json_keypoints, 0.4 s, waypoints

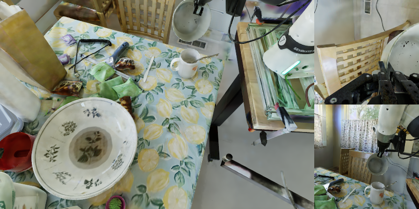R 393 -68 259, 4 -69 -72, 18 71 -68, 6. Camera 498 535 621, 2 -45 -89, -100 -7 1
{"arm": {"points": [388.9, 15.3, 345.2, 390.8, -76.9, 267.3, 395.5, -58.3, 249.7]}}

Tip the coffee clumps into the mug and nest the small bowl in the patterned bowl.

{"arm": {"points": [391.9, 14.2, 346.7, 394.1, -75.1, 266.0, 397.8, -60.7, 252.6]}}
